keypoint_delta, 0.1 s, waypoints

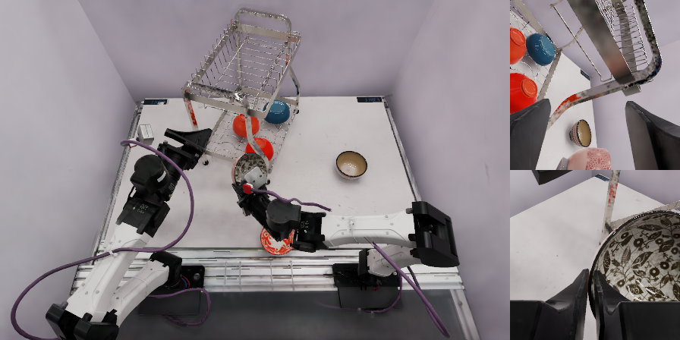R -70 672 360, -65 1 76, 76 -7 65, 6. L -162 597 464, 25 1 97, 47 -87 -11, 69. Camera 949, -2 86 52, 100 3 0

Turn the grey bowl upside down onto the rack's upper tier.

R546472492543429523535445512 L548526478525489485594519468
